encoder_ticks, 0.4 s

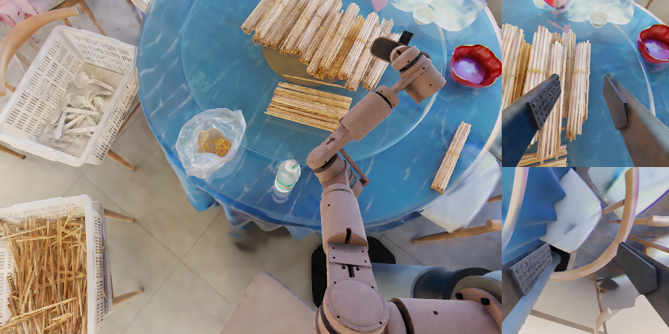R joints -53 64 90 -104 30 138 10, 430 -430 136, 3 -2 -100, -5 -100 2, 82. L joints -138 -96 137 -70 -15 68 -23, 720 114 185, 62 -31 -73, -44 -90 0, 51. Camera 102 525 982, 28 3 -96, 3 -100 -2
1450,2777,3076,866,2387,3623,2161,82,473,951,3603,1252,1881,2817,1781,51

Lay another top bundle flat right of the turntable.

1450,2777,3076,866,2387,3623,2161,82,412,999,3545,1376,1795,2737,1882,56
